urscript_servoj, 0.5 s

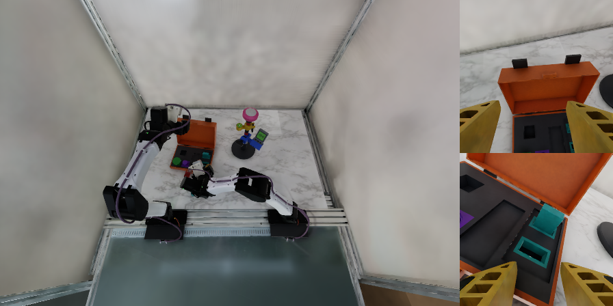R joints 77 132 86 -13 61 32, 263 132 50, 91 2 -42, 18 -91 36, 42. L joints -6 77 70 -29 6 5, 403 236 274, 79 -21 -58, -26 -97 0, 64. Camera -172 13 969, 50 -2 -87, -1 -100 2
servoj([1.3453, 2.3081, 1.4995, -0.2257, 1.0654, 0.5618]) # right
rq_move(139) # right
servoj([-0.1061, 1.3417, 1.2262, -0.4998, 0.0964, 0.0867]) # left
rq_move(80) # left

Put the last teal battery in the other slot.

servoj([1.3858, 1.9884, 1.3432, -0.3154, 0.5736, -0.4984]) # right
